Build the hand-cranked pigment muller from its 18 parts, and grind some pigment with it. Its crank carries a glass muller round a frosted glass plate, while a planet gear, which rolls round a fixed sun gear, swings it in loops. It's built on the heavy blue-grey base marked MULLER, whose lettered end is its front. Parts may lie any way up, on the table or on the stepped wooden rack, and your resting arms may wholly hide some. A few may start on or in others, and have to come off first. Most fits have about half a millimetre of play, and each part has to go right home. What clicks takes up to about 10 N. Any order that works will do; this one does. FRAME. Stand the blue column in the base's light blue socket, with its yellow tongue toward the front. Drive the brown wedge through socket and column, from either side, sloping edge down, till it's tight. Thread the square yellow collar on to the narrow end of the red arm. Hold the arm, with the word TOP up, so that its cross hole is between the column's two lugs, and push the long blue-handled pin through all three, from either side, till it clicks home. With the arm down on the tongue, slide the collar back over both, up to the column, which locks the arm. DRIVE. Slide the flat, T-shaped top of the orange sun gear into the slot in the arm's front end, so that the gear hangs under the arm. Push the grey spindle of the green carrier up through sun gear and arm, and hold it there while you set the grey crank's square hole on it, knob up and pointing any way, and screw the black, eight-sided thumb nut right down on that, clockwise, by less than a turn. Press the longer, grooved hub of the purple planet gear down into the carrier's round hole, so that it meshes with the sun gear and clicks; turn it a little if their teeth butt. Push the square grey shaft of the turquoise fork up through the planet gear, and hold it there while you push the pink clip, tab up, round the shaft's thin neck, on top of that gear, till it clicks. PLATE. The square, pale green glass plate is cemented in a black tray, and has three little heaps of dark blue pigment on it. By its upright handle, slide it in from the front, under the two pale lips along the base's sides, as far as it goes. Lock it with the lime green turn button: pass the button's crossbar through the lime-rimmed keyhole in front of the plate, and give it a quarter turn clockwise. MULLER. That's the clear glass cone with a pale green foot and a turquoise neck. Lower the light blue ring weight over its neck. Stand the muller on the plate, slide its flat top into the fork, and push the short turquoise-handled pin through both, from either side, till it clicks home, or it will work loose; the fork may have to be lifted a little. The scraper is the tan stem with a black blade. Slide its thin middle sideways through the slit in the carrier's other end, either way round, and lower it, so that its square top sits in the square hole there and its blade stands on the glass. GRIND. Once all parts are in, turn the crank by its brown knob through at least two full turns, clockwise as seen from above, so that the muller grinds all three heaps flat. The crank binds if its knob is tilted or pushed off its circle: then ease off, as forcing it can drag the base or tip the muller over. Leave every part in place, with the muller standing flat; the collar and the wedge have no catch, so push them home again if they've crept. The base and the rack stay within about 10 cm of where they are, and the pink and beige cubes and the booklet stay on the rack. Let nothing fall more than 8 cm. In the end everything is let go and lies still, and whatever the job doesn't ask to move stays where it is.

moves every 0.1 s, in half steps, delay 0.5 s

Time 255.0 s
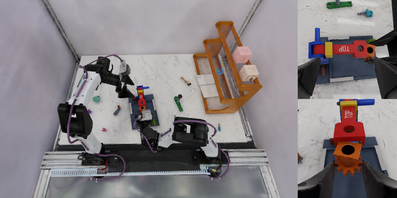C561 R488713350486499599599504514042 L479686368591541499506485401085

R476490493502492504490
R476490493502492504490
R476490493502492504490
R477490494502492504490
R479492495502492504490
R480492494502492504490
R480492494502494504490
R474494492501494503490
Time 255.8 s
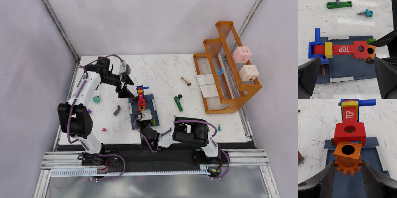C561 R488713350486499599599504514042 L479686368591541499506485401085

R468494490502496501490
R470494491502490501490
R471494492502482504490
R472494491502474504490
R472494491503468502490
